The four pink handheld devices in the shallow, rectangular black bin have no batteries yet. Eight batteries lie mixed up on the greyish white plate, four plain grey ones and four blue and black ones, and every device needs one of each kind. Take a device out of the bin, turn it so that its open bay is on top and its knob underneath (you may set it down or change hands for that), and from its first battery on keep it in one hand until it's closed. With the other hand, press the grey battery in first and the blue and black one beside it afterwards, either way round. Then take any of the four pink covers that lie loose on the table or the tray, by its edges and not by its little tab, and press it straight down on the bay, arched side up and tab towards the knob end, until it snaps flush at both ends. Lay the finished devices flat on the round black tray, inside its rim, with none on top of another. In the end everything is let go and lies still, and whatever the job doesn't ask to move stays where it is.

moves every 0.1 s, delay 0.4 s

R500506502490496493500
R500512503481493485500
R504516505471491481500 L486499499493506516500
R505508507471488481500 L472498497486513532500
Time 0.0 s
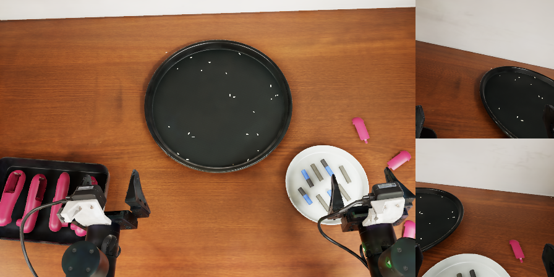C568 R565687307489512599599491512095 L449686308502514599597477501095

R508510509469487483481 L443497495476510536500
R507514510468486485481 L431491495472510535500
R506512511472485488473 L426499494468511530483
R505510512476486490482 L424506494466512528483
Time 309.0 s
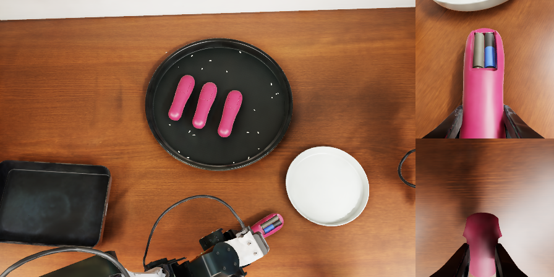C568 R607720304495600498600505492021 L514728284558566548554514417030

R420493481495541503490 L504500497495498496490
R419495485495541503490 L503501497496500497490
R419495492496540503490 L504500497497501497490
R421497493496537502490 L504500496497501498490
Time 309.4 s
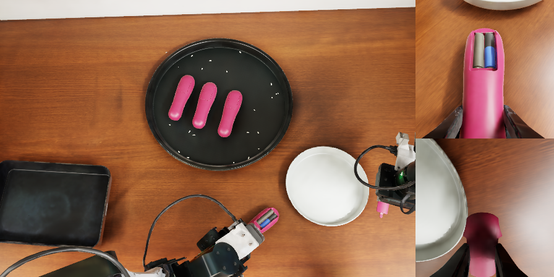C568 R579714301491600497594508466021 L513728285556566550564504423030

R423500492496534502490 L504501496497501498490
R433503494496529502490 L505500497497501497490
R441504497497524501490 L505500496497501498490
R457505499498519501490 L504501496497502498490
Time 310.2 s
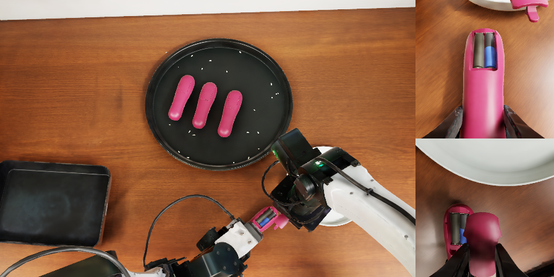C568 R531716293484598492569505428021 L513728285556566550565502424030

R494499505501503500490 L505499496497502498490
R494496505 L505499496498502498490
R494496506 L505499496498502498490
R494496506 L505500497497502498490
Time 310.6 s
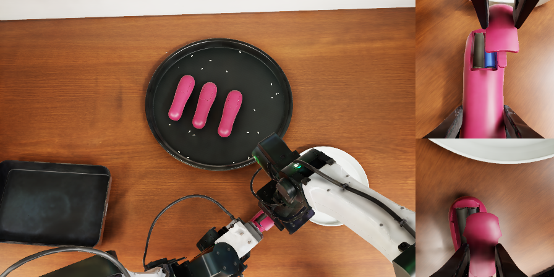C568 R528720292486598489563501422021 L513728285556566550565502424030

R494496506 L505500496497502498490
R496497504 L505499496498502498490
R498499502 L505499496498502498490
L505499497498502498490
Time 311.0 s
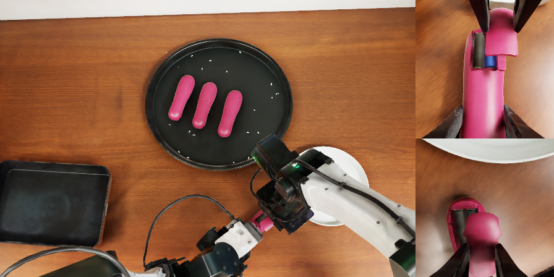C568 R527720293485598490562501421021 L513728285556566550565502424030

L505500496497502498490
L505500496497502498490
L505499496498502498490
L505499496498502498490
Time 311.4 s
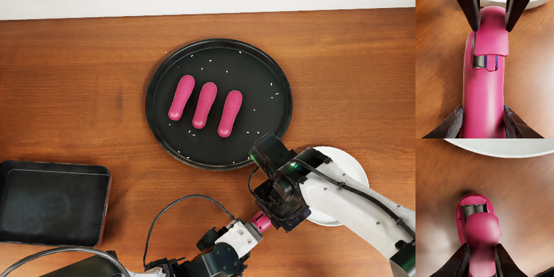C568 R526719293484598491561502421021 L513728285556566550565502424030

R500504503501496499490 L505499496497502498490
R499507505502493499490 L505500496497502498490
R499508504501493499490 L505499496498502498490
R500507501500495500490 L505499496498502498490
R500504501500496500490 L505500496497502498490
R501502500500497500490 L505500496497502498490
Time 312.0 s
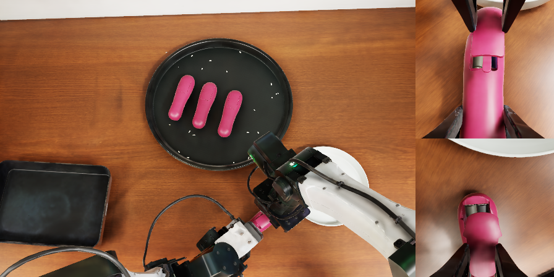C568 R525720294484598491562503422021 L513728285556566550565502424030

R501502499 L505499496498502498490
L505499496497502498490
L505499496498502498490
L505499497498502498490
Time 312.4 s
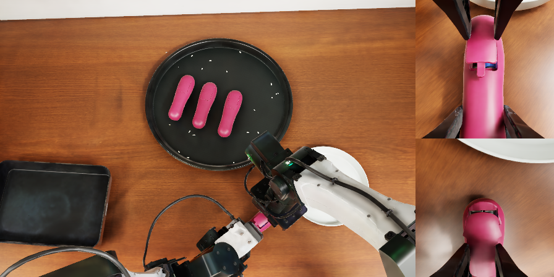C568 R525722295485598491564503423021 L513728285556566550565502424030

L505500496497502498490
L505499496497502498490
L505499496498502498490
L505499496498502498490
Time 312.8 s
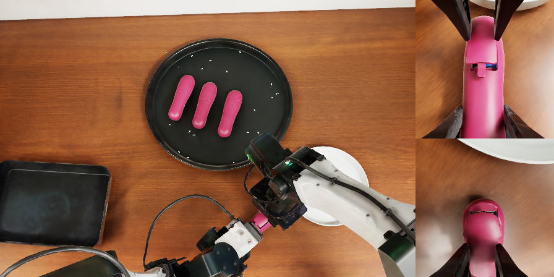C568 R525722295485598491565503424021 L513728285556566550565502424030

L505499497498502498490
L505500496497502498490
L505499496497502498490
L505499496498502498490
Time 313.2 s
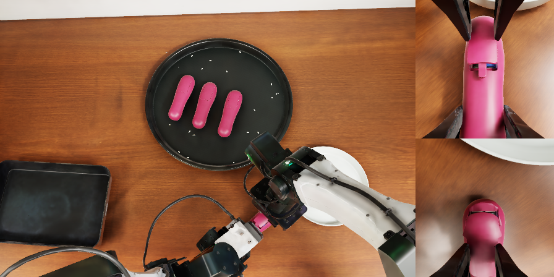C568 R525722295485598491566503425021 L513728285556566550565502424030

R501502498 L505499496498502498490
R501504498498500499490 L505500496497502498490
R501504497 L505499496498502498490
R501504498 L505499496498502498490
L505500496497502498490
R500501499 L505499496497502498490
L505499497498502498490
L505499496498502498490
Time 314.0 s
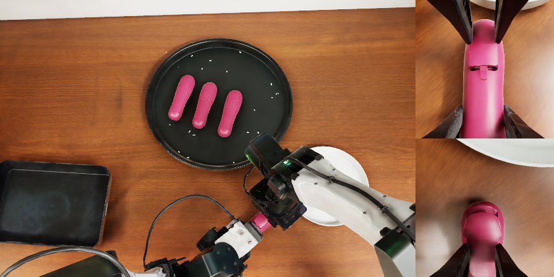C568 R525723295485598490566502425021 L513728285556566550565502424030

L505499496497502498490
L505499496497502498490
L505499496498502498490
L505499496498502498490
L505499496498502498490
L505500496498502498490
R502506496498500499490 L505499496498502498490
R504512492496500498490 L504500496497502498490
R506517488495499496490 L505499496498502498490
R509522484493499495490 L505499496498502498490
R509520484493499495490 L505499496498502498490
R509518484494499496490 L505499496498502498490
R509518484494499496490 L505499496498502498490
R509518484494499495490 L505499496498502498490
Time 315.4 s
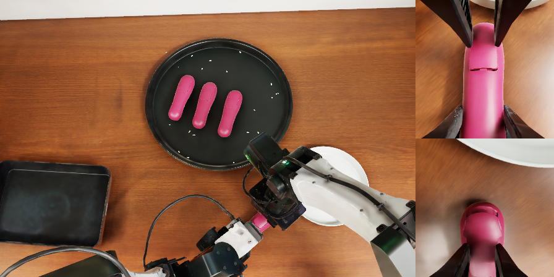C568 R525725294486598488566501425021 L513728285556566550565502424030

R509518484494499495490 L505499496498502498490
R509518484494499495490 L505499496498502498490
R509518484494499496490 L505499496498502498490
R509518484494499496490 L505499496498502498490
R504502496498501499490 L505499496498502498490
R500486508503502503490 L505499496498502498490
R502484505504502502514 L505499496498502498490
R504483502505500501509 L505499497498502498490
R505477505507501502505 L505499497498502498490
R506473509509501503500 L505499497498502498490
R506477508508501503500 L505499496498502498490
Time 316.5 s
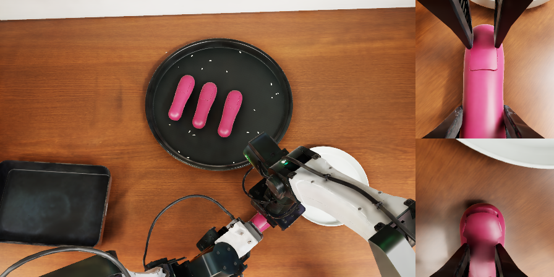C568 R525725294486598488566501425023 L513728285556566550565502424030

R507481507507501502500 L505499497498502498490
R506488505505501501500 L505499497498502498490
R504493504503501501500 L505499497498502498490
R502499503501501501480 L505499497498502498490
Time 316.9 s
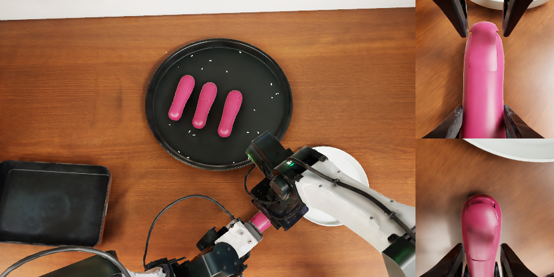C568 R525720295483598492566505425029 L513728285556566550565502424030

R501504503500501500480 L505499496498502498490
R501508502499501500491 L505499496498502498490
R500512501498501500500 L505499497498502498490
R500509501 L505499497498502498490
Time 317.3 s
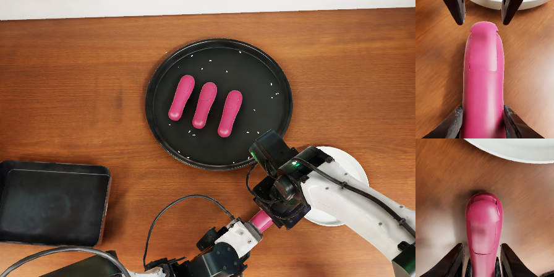C568 R526719295483598493566506425019 L513728285556566550565502424030

R501508501498501500500 L505499496498502498490
R504511495496501498500 L505499497498502498490
R507516491495501497500 L505499497498502498490
R508518488494501496500 L505499496498502498490
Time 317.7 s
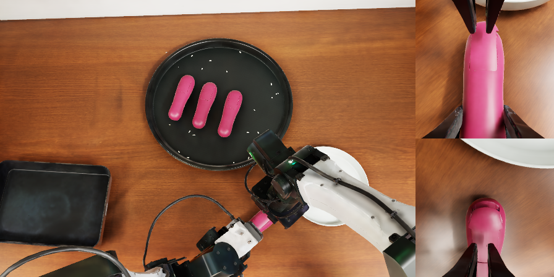C568 R525722296484598491566504425009 L513728285556566550565502424030

R511522484493500495500 L505499497498502498490
R511519485493501496500 L504499497498502498490
R511518485493501496500 L504499497498502498490
R511518485493501496500 L504499497498502498490
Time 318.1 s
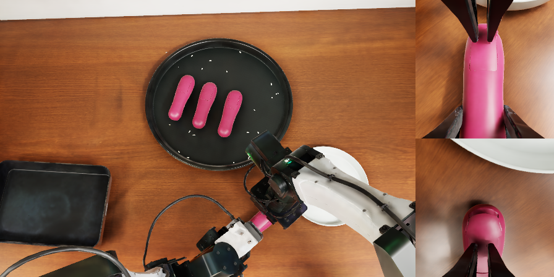C568 R525724295485598489566502425009 L513728285556566550565502424030

R511518485494501495500 L504499497
R511518485494501495500 L504499497
R511518485494501495500 L504499497
R511518485493501496500 L504499497
R511518485493501496500 L504499497
R502496499500500500500 L504499497
R494474513507500504500 L504500497
R498471510504500503500 L504499497
R502468507502501502500 L503500497
R503478503502501501500 L503500497
R502487503502501501500 L504500497
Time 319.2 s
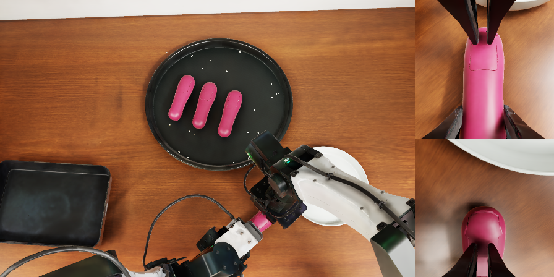C568 R525724295485598488566501425009 L513728285556566550565502424030

R500490504503500502500 L503500497
R500490505503501502500 L503500497
R499490505503501502500 L503500497
R499490505503501502500 L503500497
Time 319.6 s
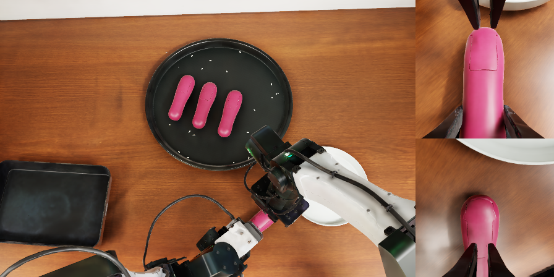C568 R526720295487598486567499426009 L513728285556566550565502424030

R515480499507489502500 L504500497
R531470493510478501500 L503500497
R545466497512470500500 L505480498499501498490
R553472501511466497500 L507460499499501497490
R561483517509466495500 L507464499500501495490
R567487529509466494500 L513471502502501491490
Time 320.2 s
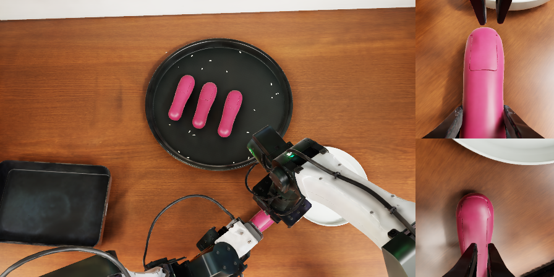C568 R529715294486598488572502431009 L513728285556566550565502424030

R567491537508469494500 L518476504503501490490
R563492540508471494500 L518477504502501490490
R553497532505475494500 L518477504502501490490
R546500522503480494500 L518476504503502490490
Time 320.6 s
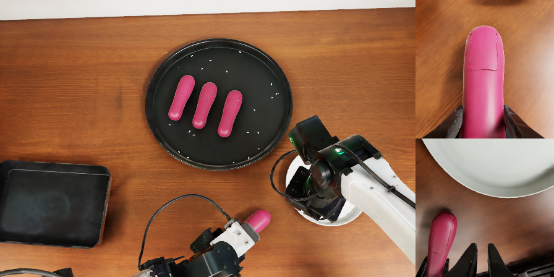C568 R548708297490599492588505452009 L509726283551572547565504424030

R531499515502485496500 L521465526503496491490
R522497511503489497500 L525453548502490491490
R512497508502493498500 L526448572503483492490
R508498506502496498500 L525452582503481493490
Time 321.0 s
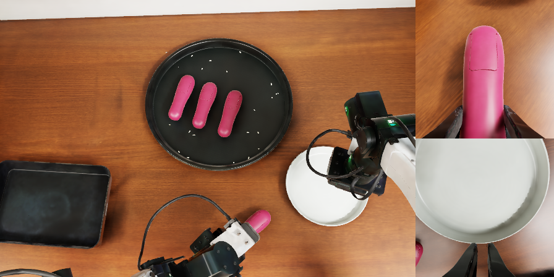C568 R565707308495600496596504472009 L509726283551572547565503424030

R505498506502498499500 L518470585502480496490
R505498505 L515479586503479496490
R505498505 L515486588505479495490
R504498505 L514489589507478495490
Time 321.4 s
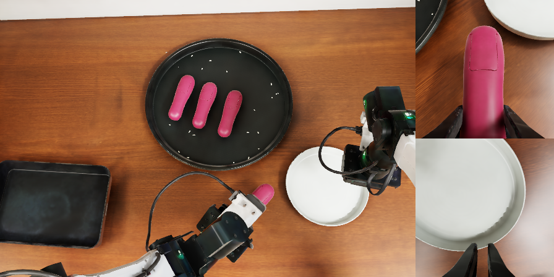C568 R570706309496600497598503480009 L513716301543572554577501436030

R503498505 L513497582507480495490
R502499503 L512502575508481495490
R502500501 L511504560508485495490
L510503549508488496490
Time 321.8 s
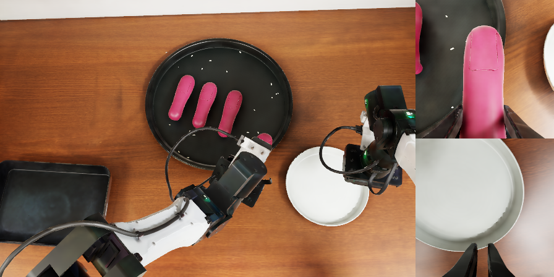C568 R570706310496600497598503481009 L517717328530573561589501455030

L508499532507492496490
L508496523507495496490
L507489515507497496490
L507487512505498497490
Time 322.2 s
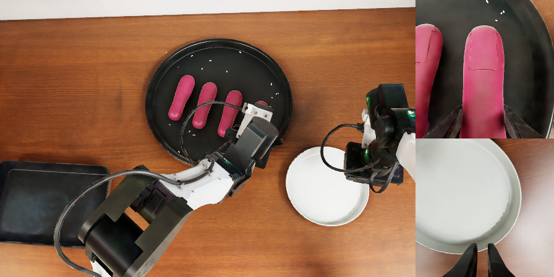C568 R571706311497600498598503481009 L519725346520572567595502469030

L506487510505498497490
L506486510505498497490
L506487510505498497490
L506487510505499497490
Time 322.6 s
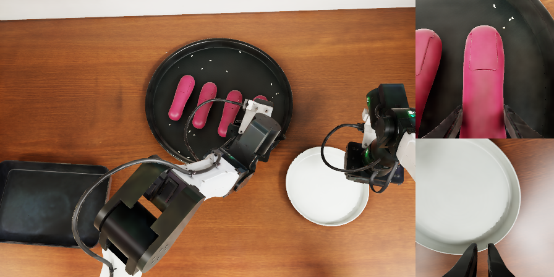C568 R571706311497600498598502481009 L520726348520570569596501472030

L504497507503499498490
L501508505502499499490
L501511504
L500510503
L501507503501499500490
L502506504
L502503503501500500490
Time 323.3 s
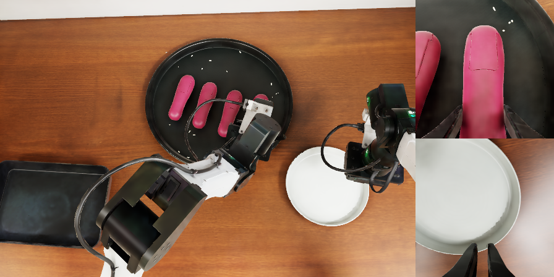C568 R571706311497600498598502481009 L520727350520568570596500472030

L502501504
L502501503501500500526
L502501503501500500526
L502500503501500500516
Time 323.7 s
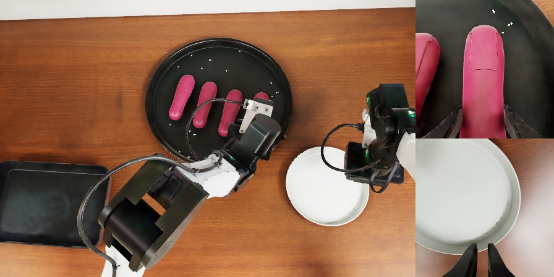C568 R571706311497600498598502481009 L521727350520567571596500473030

L503498504
L503498504
L503497504
L502496504
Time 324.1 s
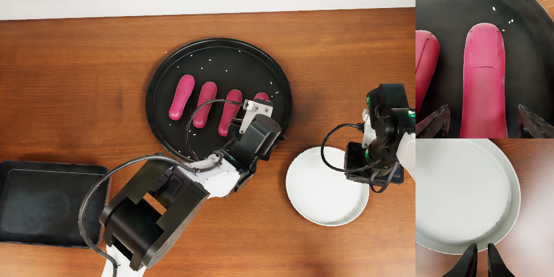C568 R571706311497600498598502481009 L521728350520568571596500473055

L502496503
L501498502
hold
hold
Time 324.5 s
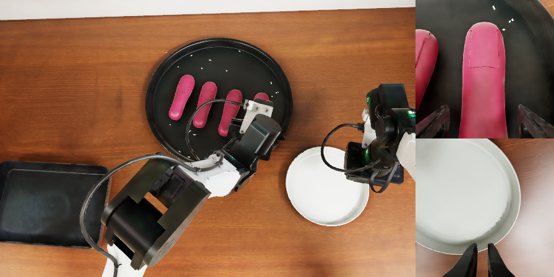C568 R571706311497600498598502481009 L521728351520567571596500473055

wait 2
L502485502502500498500
L503469504503499497500
L505451500504500497500
L507434495505501496500
L506418492506501494500
L503415490506500494500
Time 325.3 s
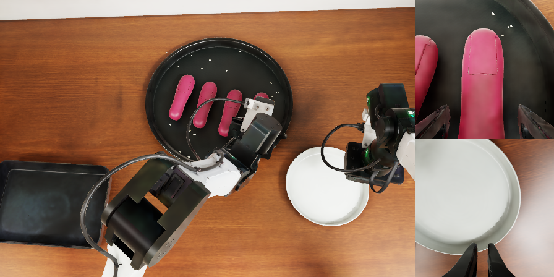C568 R571706311497600498598502481009 L521727351520567571596500473055

L501427487504500495500
L500439485503500496500
L500459486501500497500
L500472487500500498500
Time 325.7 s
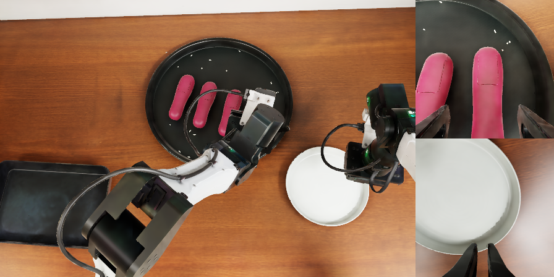C568 R571706311497600498598502481009 L519711350519567572596501473055

L502480490
L504482492501500497500
L505480494502500496500
L505480494503501496500
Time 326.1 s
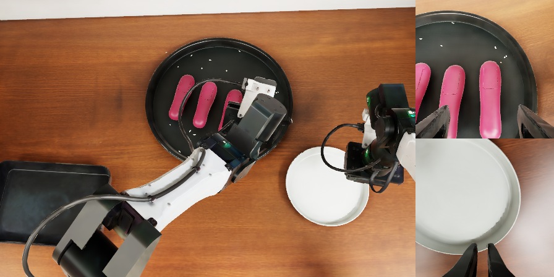C568 R571706311497600498598502481009 L518700347518568571596502474055

L505480495503501496500
L505480494503501496500
L504484495502500497500
L502492497
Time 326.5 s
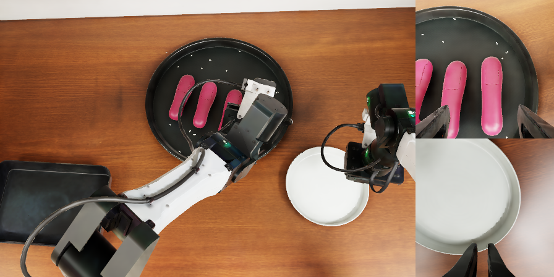C568 R571706311497600498598502481009 L518700346517569570597502474055

hold
hold
hold
R500500500500500500540
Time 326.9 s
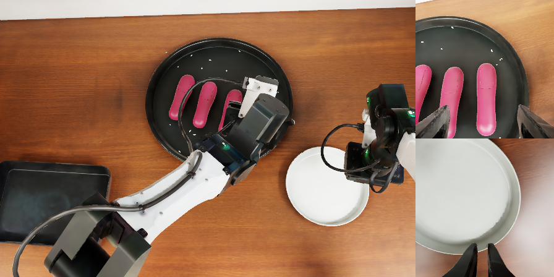C568 R571706311497600498598502481009 L519695345520566572596500473055

R500500500500500500540
R500500500500500500527
R500500500500500500508
hold
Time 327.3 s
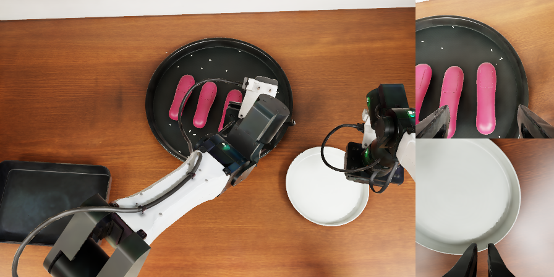C568 R571706311497600498598502481029 L519695345520567572597500474055

hold
hold
hold
R500499500
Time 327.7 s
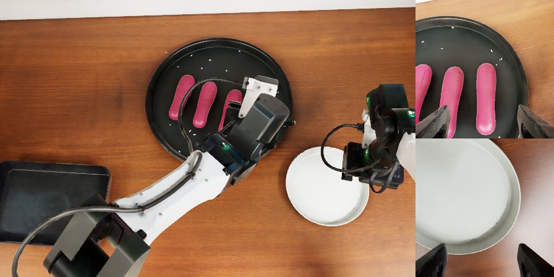C568 R571706311497600498598502481056 L519695345520566572597500474055

R500500500
R499500501
R500499500
R500500500
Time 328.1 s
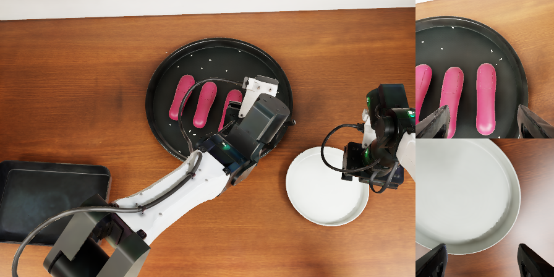C568 R571706311497600498598502481056 L519695345520566572597500474055

R500500501
R500500500
R500500500
R499499500
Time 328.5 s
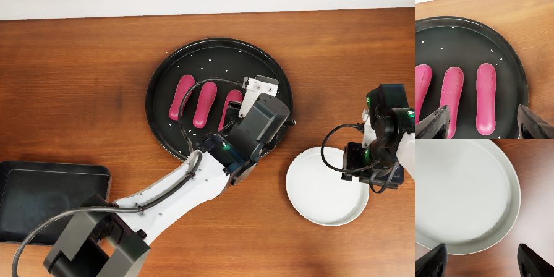C568 R571706311497600498598502481056 L519695345520566572597500474055

R500500500
R500500501
hold
hold
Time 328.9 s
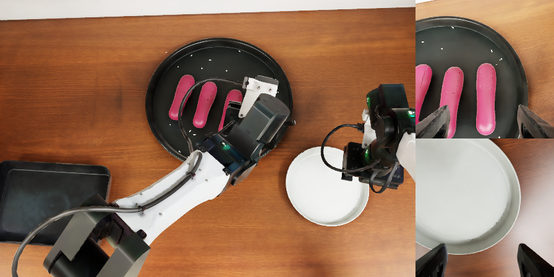C568 R571706311497600498598502481056 L519695345520566572597500474055

done
